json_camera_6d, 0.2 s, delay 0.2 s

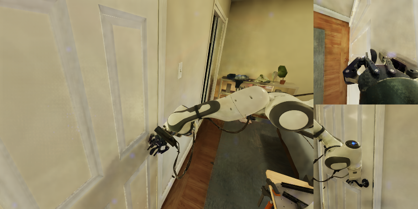R -30 291 840, -59 79 18, -76 -61 21, 46. Camera 738, 0 -92 -40
{"arm": {"position": [-0.030, 0.291, 0.840], "rotation": [-0.277, 0.013, -0.961, -0.760, -0.615, 0.211], "gripper": 0.046}}

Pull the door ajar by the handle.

{"arm": {"position": [-0.029, 0.292, 0.841], "rotation": [-0.276, 0.015, -0.961, -0.761, -0.615, 0.208], "gripper": 0.006}}
